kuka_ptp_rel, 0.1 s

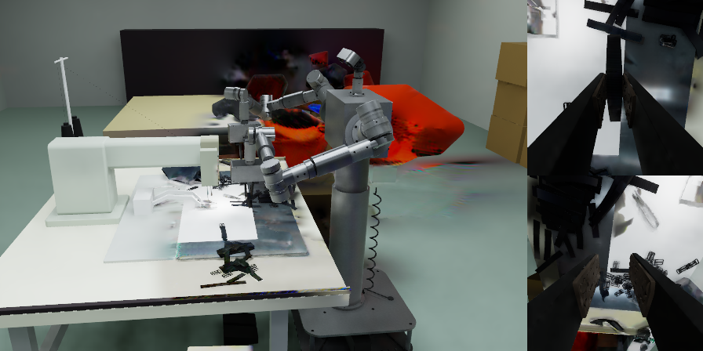R joints 141 -57 -108 -104 77 119 -39, 381 -314 171, -1 0 -100, 99 15 -1, 30. L joints 18 81 -28 -96 -71 71 -4, 387 -1 113, 2 -34 -94, -100 -6 1, 16. Camera 504 1777 839, -9 -93 -34, -99 10 0

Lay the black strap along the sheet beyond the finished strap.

R: GRIP(29.7)
L: GRIP(9.4)
